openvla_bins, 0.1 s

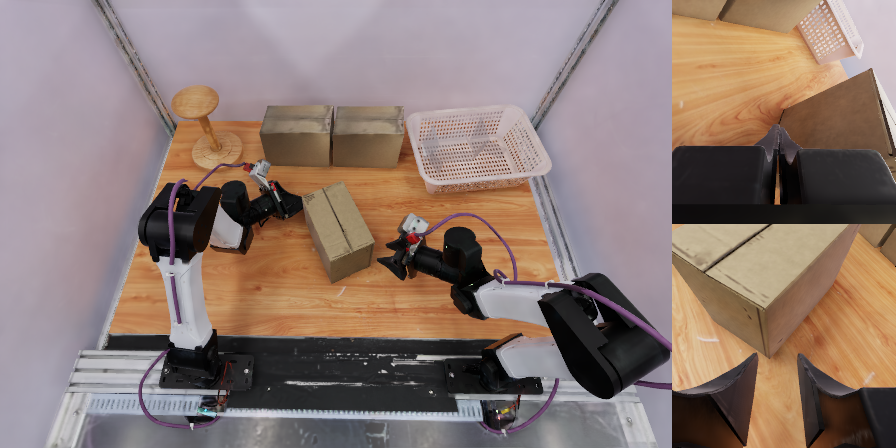R 117 67 850, -82 -29 50, 51 -77 38, 39. L -85 -62 968, 79 -46 41, 49 8 -87, 0. Camera 859, -2 -51 -86

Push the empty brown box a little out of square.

128 127 128 128 128 128 119 128 128 128 128 128 128 0
